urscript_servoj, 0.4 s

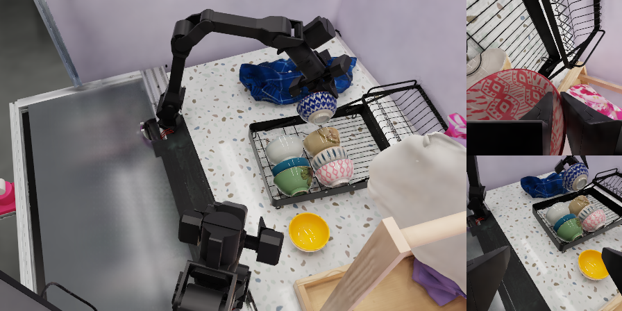R joints -8 25 84 -89 0 0, 35 -253 357, 50 70 -51, 82 -57 1, 83. L joints 26 104 96 -37 17 -80, 434 52 245, 49 -55 -67, 53 -42 74, 5. Camera -89 -564 1065, 19 53 -83, 94 -34 0
servoj([-0.1372, 0.4352, 1.4585, -1.5562, -0.0022, -0.0048]) # right
rq_move(9) # right
servoj([0.4461, 1.8122, 1.6733, -0.6393, 0.3039, -1.3912]) # left
rq_move(239) # left

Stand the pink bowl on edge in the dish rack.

rq_move(8) # right
servoj([0.6277, 1.8556, 1.7326, -0.6996, 0.4106, -1.6631]) # left
rq_move(255) # left
